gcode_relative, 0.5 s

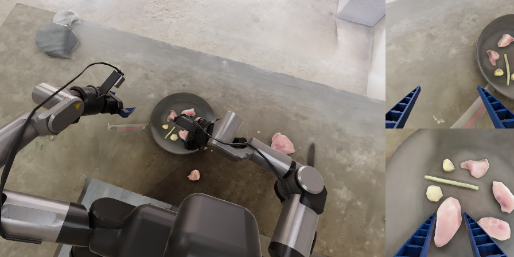R 364 122 22, 7 49 -87, 99 -13 0, 49. L 392 387 131, 50 -18 -85, -34 -94 1, 100. Camera 135 25 931, 28 9 -96, 30 -95 0

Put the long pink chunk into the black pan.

T1 G91 G1 X1.0 Y-0.6 Z21.8 A0.1 B-0.3 C-0.1 S48.2
T2 G91 G1 X0.0 Y0.0 Z0.0 A0.0 B0.0 C0.0 S100.8
